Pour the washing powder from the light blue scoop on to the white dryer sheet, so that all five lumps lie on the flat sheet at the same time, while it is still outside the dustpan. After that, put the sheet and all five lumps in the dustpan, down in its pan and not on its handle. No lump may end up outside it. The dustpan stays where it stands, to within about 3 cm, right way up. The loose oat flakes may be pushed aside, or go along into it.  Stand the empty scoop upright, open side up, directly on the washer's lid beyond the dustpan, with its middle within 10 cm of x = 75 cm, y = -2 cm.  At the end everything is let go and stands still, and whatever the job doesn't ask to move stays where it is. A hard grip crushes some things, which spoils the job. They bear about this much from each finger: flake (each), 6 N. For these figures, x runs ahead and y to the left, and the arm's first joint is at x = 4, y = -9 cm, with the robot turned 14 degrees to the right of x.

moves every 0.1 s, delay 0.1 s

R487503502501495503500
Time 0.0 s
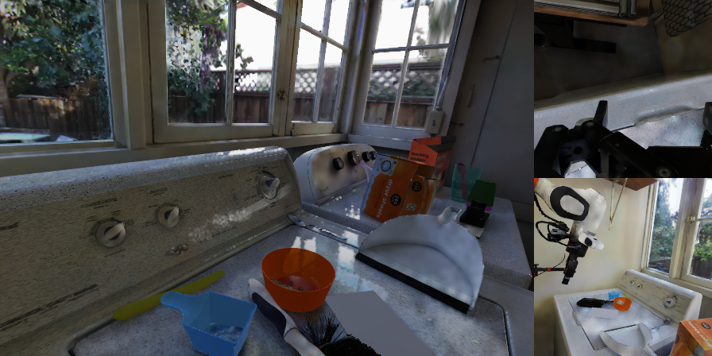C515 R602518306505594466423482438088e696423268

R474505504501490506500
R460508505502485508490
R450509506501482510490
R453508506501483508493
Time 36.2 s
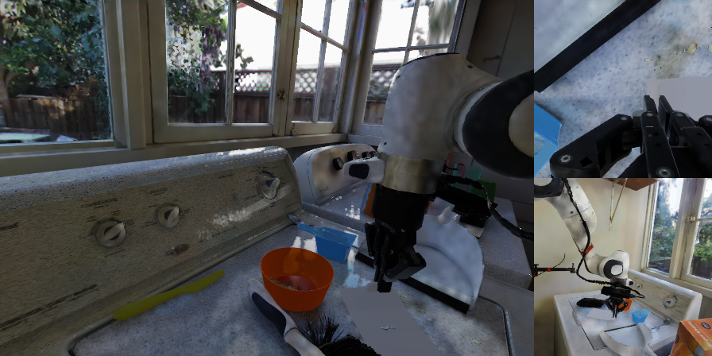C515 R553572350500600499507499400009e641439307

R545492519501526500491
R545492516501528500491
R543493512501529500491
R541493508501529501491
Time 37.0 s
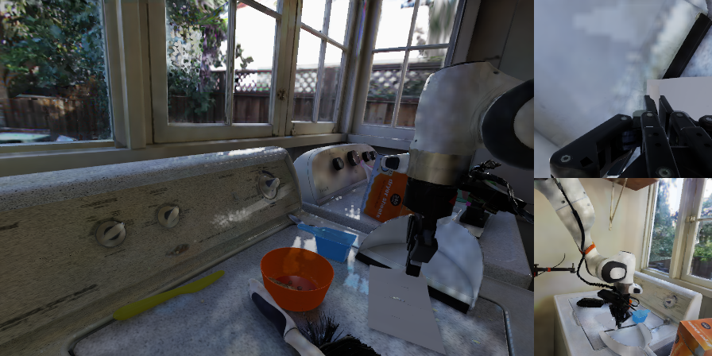C515 R573572360501600499456500410009e648434306

R537494505501529501491
R536494506500526501491
R535493507500524501491
R532491509500518501491
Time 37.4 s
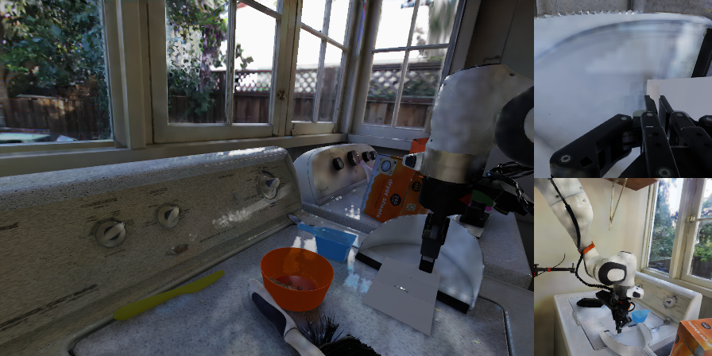C515 R580572363501600499437500422009e651432306

R529490510501513501491
R526489510501509501491
R525489509501506501491
R525491509501504501491
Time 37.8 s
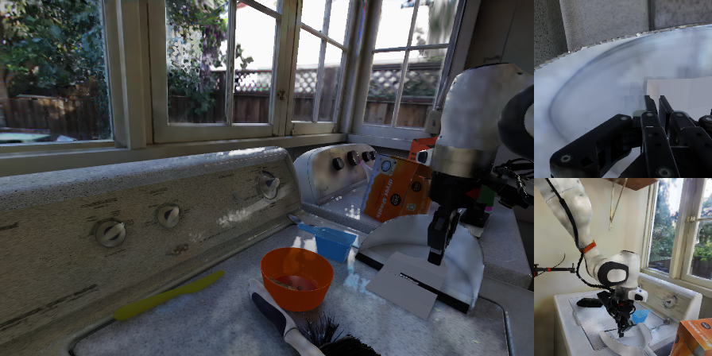C515 R587570368500600500429500430009e655431306

R525492510
R526494510
R526495511
R526496511
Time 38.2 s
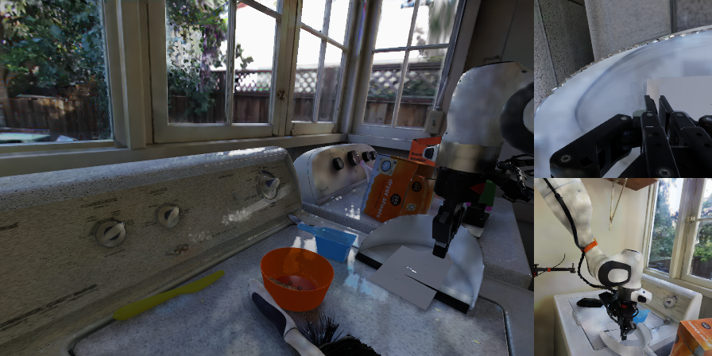C515 R592569373500600500427500432009e657430306

R525496510
R521496507
R517497505
R514497503
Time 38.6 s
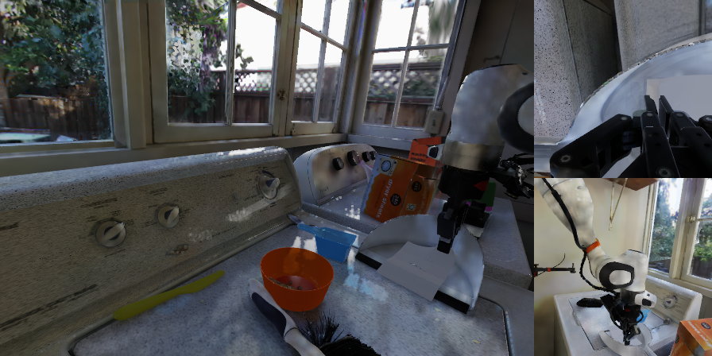C515 R597569377500600500427500432009e658430307

R512498503
R511498503
R509499504
R508499506
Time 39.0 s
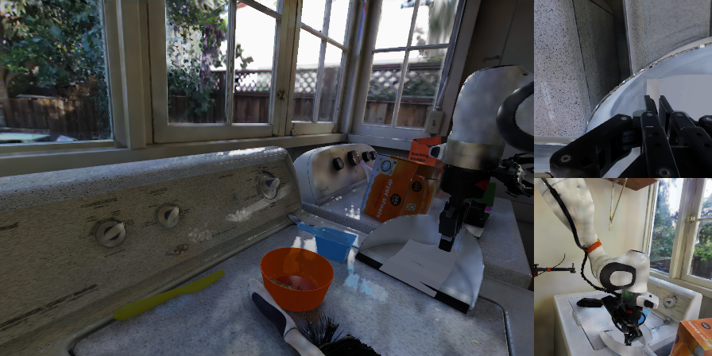C515 R599569378500600500427500432009e658430308

R506500506
R505500505
R504500504
R504500503
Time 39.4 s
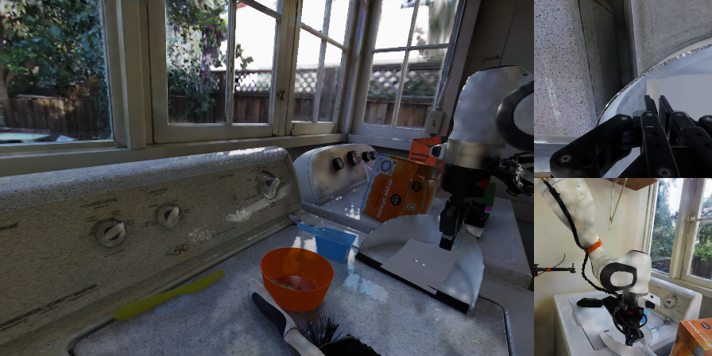C515 R600569380500600500427500432009e658430308

R503500502
R503501501
R502501500
hold
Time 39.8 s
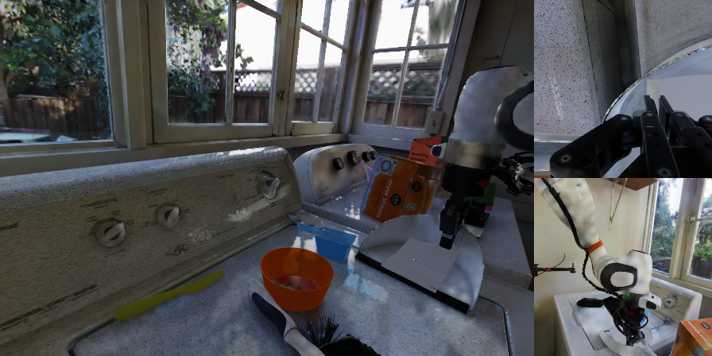C515 R600568381500600500427500432009e659430308

R500501498
R500501498
R500501498
hold
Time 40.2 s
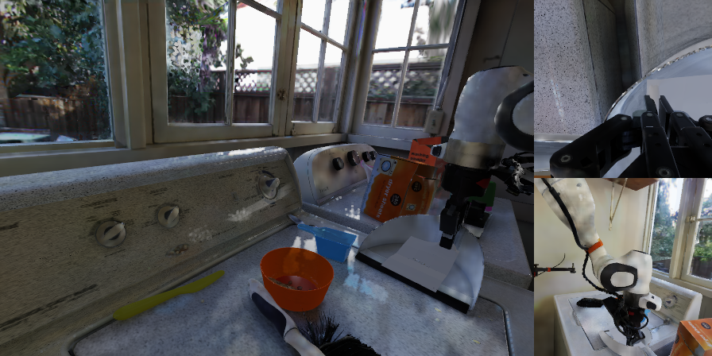C515 R600569380500600500427500432009e659430308

hold
hold
hold
hold
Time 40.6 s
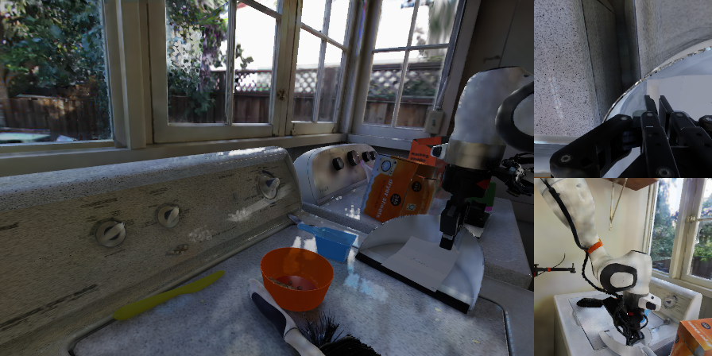C515 R600569380500600500427500432009e659430308

hold
hold
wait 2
R500499500500500500514
R500499500500500500513
